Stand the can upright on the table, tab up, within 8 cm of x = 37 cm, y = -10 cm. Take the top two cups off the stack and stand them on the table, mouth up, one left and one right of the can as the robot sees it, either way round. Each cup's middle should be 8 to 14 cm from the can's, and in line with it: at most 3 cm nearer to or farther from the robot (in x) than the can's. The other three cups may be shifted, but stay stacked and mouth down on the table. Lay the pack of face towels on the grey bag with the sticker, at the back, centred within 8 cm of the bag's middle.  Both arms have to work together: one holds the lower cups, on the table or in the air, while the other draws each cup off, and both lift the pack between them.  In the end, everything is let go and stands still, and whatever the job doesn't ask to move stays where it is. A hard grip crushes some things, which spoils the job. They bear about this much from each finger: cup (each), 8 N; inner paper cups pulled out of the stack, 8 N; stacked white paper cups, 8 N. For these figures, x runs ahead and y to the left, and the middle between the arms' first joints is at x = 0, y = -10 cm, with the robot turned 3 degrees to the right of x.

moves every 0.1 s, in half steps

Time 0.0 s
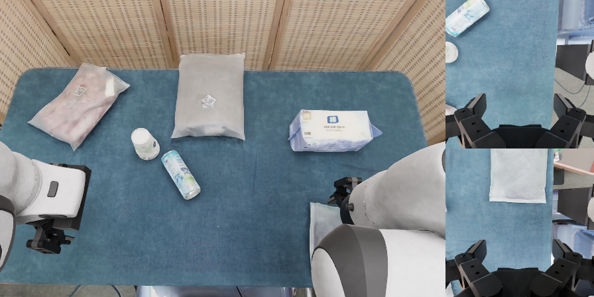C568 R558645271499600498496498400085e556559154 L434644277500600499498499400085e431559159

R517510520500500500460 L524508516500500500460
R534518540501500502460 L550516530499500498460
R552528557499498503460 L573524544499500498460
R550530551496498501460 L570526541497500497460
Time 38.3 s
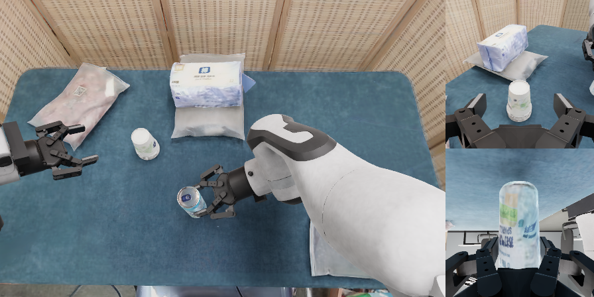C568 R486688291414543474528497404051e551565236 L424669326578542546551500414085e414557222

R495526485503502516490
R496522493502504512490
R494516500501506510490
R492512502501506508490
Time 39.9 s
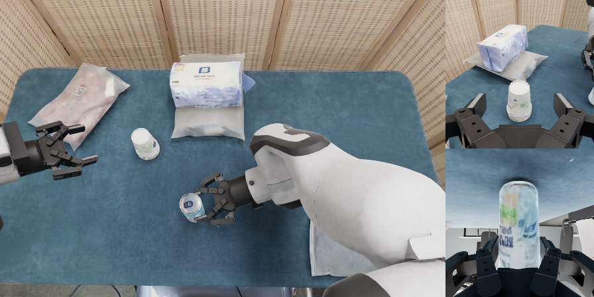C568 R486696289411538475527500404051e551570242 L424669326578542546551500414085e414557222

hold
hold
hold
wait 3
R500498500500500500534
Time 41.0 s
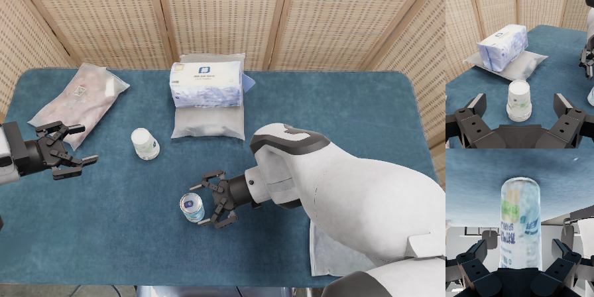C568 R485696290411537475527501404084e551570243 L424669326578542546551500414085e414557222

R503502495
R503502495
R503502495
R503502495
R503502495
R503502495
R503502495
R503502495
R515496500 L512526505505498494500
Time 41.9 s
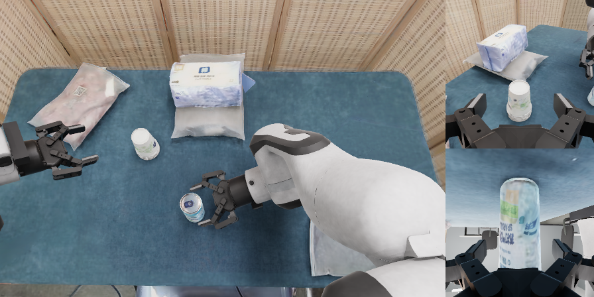C568 R486696289411537475527500404085e551570243 L424669326578542546551500414085e414557222

R525490505 L522552510508494487500
R532486507 L530570514512492484500
R540480508 L534588523513488481500
R544474507 L537600530513486481500
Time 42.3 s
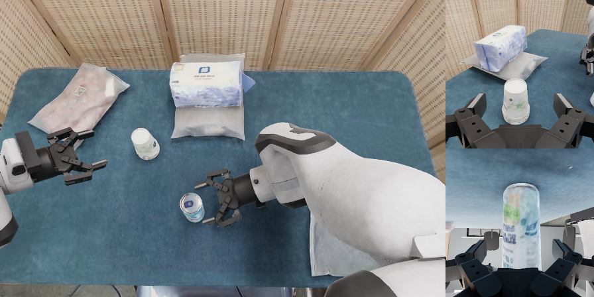C568 R489696291411538477525501403085e552569242 L428677325580536549552500415085e409561227

R544472505 L536594533512486484500
R557466507499496498500 L536596535509486489500
R568462510500496494500 L536596539508484491500
R571460511499496492500 L532588542506484494500
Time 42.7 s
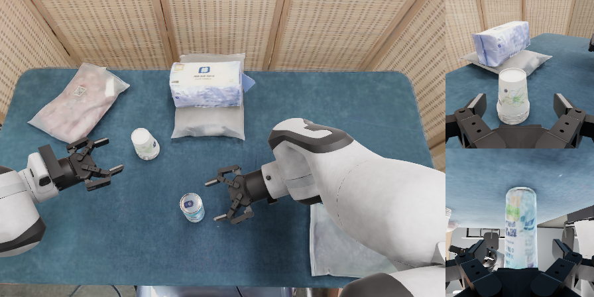C568 R497693293411540477526502403085e555568240 L434689327579530554557499418085e402568235

R579456511505496484500 L522564537505488496500
R585454509509494474500 L510542532504490499500
R575458504510494472500 L499522530504492501500
R576456503512494467500 L496512527504492501500
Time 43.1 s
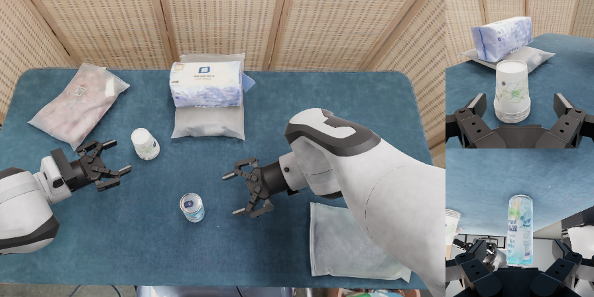C568 R508688295416548477528503404085e557564235 L436695328578528555558498419085e399572239

R580456502515494462500 L495510525503492501500
R569464499512496467500 L498512520503492501500
R573462500516496464500 L500512515
R578464500517496461500 L501512510
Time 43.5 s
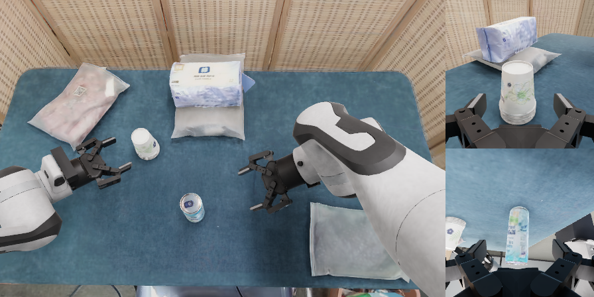C568 R520683297427565480531506405085e558558224 L436695330577528558560500420085e399572240

R562472497512496467500 L500510506
R565466500514496464500 L497508503
R570464503516494459500 L494504502
R578460507519494454500 L496500499
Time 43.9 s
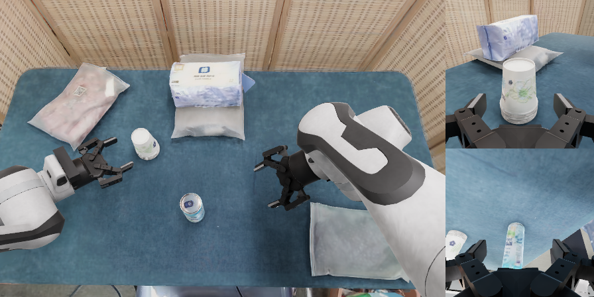C568 R529679299439577483534507406085e558555216 L436696331576528558561500421085e398573241

R578452509522496451500
R576450509524496450500 L501496497
R572448509524496450500 L501496497
R565450507524494450500 L501496497
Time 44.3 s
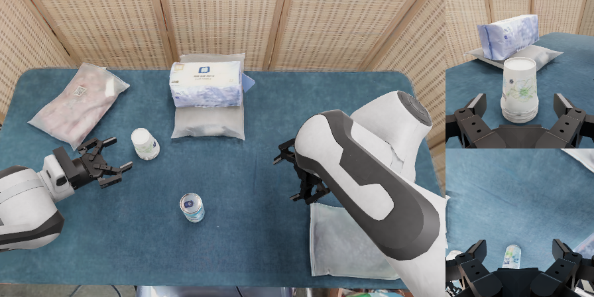C568 R541672302460591492539509408085e558552205 L436697331576528558561500421085e398573241

R561452508522494451500 L501496497
R556452510525494452500 L501496497
R554454512525496452500 L499496498
R552454513524496450500 L499496498
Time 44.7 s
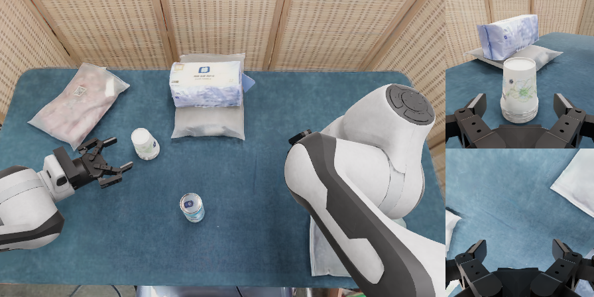C568 R550665304484599502545509411085e558551196 L436697331576528558561500421085e398573241

R550452511524496450500 L499496498
R546452513524496450500 L501496497
R542450514525496452500 L501496497
R538450515525496452500 L501496497
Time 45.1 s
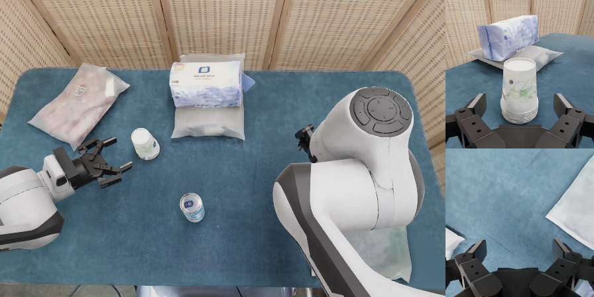C568 R557659307509599513550507413085e556551189 L436696331576528558561500421085e398573241

R536450516525496452500
R530450516527496452500
R526450517527494452500
R519464508518496465500
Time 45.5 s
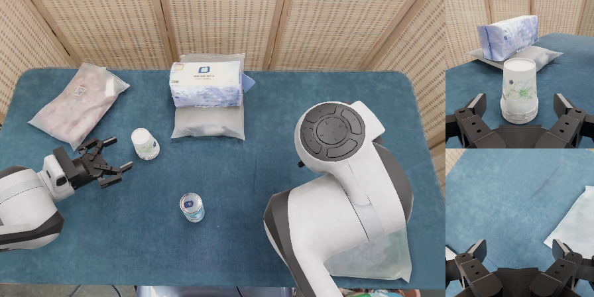C568 R561651311534590526554504416085e552551185 L436696331576528558561500421085e398573241

R515464508518496469500
R516464510518498469500
R516464512518498469500
R513472508514500477500
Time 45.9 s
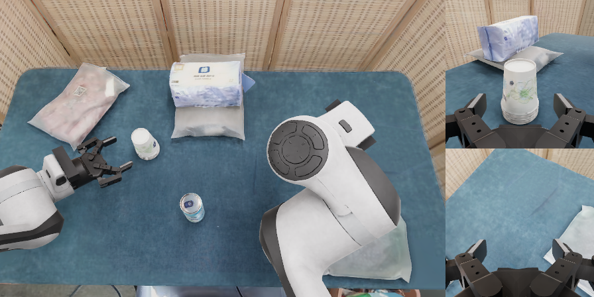C568 R561647312545583534557503418085e550551183 L436696331576528558561500421085e399573241

R512476505510500480500
R512474505510500480500
R513472506512500477500
R512470505513500475500
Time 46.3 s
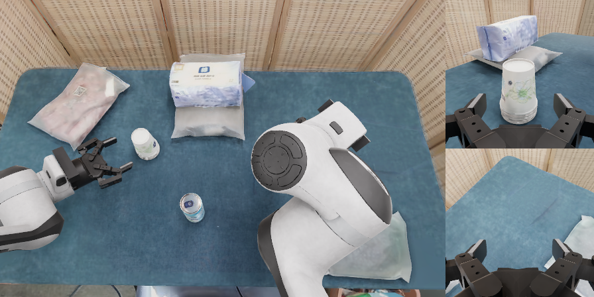C568 R561645314551577538558502419085e548552182 L436696331576528558561500421085e399573240

R510468505513500475500
R511474503508500481500
R511478501506502487500
R513482500506502492500
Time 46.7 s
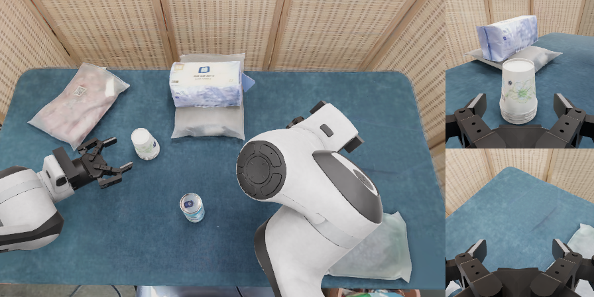C568 R561643314555573540559500419085e547552182 L436696331576528558561500421085e399573240

R513482502506502492500
R513484502506502492500
R513486500505502494500
R508488499503502495500
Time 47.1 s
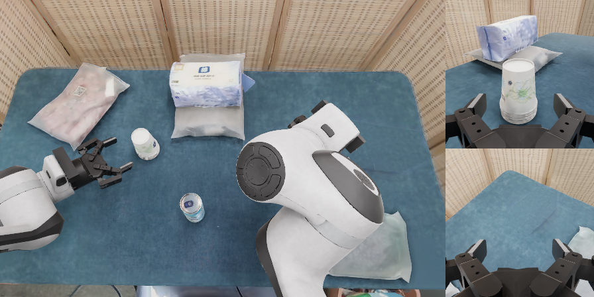C568 R562642314557571541559500419085e547552182 L436696331576528558561500421085e399573240

R506490498
R502494499
hold
hold
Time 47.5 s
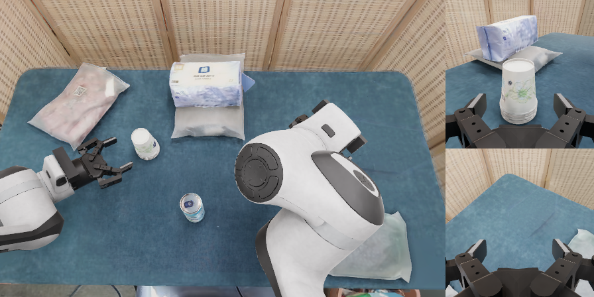C568 R563641314558570541558500419085e546552181 L436696331576528558561500421085e399573241

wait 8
L521500521
L544502539
L561504552
L573510559
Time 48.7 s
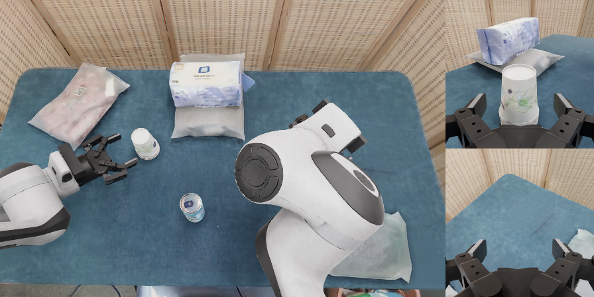C568 R563641314558570541558500419085e546552181 L441695334576527559561500421085e401573242

L569522558
L559534555
L544550545
L531560538
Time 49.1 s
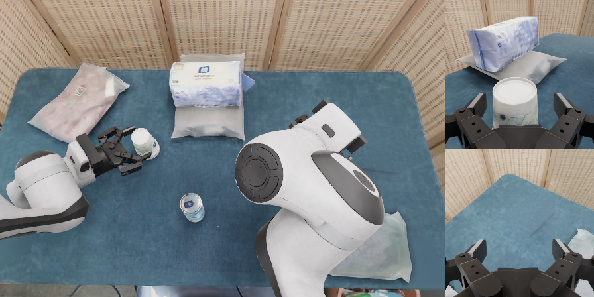C568 R563641314558570541558500419085e546552181 L449696340576529558560500420085e404575246

L520568531
L513570527
L510560524
L505554522
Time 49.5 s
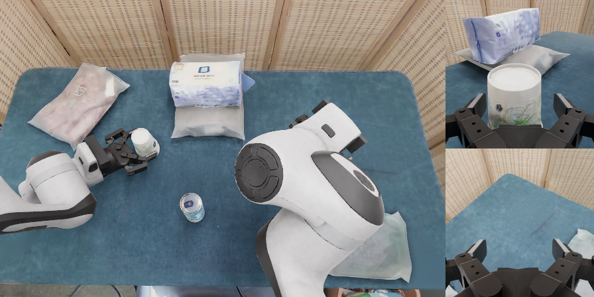C568 R563641314558570541558500419085e546552181 L451702341577528558561498421085e402580250

L504548520
L504544518
L503542516
L503542516
